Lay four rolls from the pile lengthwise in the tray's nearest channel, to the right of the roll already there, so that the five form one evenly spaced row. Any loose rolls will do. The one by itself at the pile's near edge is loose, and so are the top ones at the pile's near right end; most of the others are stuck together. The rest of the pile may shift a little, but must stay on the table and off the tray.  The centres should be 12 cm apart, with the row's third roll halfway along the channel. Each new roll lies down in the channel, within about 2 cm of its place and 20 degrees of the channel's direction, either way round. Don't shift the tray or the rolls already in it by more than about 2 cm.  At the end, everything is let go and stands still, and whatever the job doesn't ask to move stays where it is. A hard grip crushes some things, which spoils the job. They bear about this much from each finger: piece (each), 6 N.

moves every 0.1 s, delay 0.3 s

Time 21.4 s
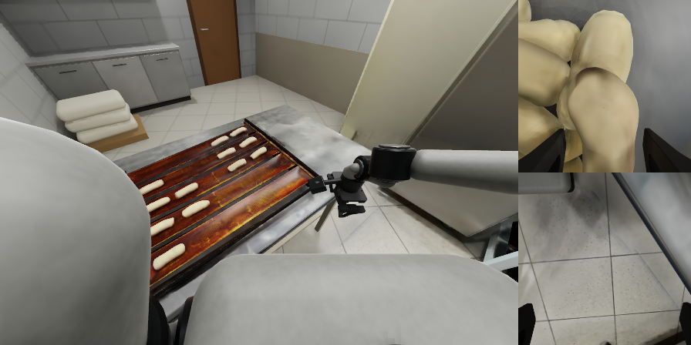C546 R562616324502600503502497600089e614529267 L366633244492597525594500533048e417511230

hold
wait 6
L501494501
L502487501
L501479502
L500474504e513485479
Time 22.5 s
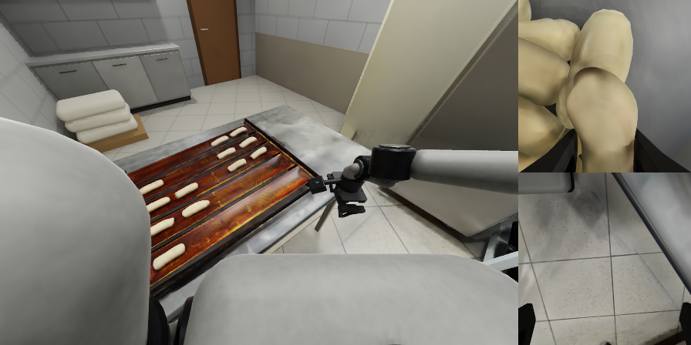C546 R562616324502600503502497600089e614529267 L367632244492597525595500532033e418510228

L501469505e516483478
L504468497
L503481493
L499492499
L500498503
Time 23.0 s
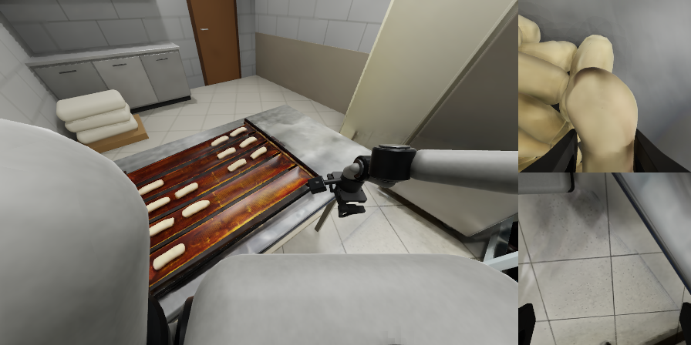C546 R562616324502600503502497600089e614529267 L368620245491597524595500532033e423504219

L500498503
L499498503
L500499504
L499499502
hold
hold
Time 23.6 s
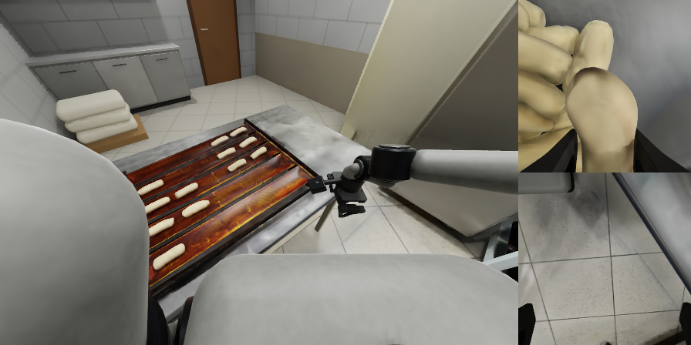C546 R562616324502600503502497600089e614529267 L368618244491596525594500534033e426502215

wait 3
L508500506499504500500
L516500512498507500500
L526500519498510501500
L526499517498511502500
L519499512498507501500
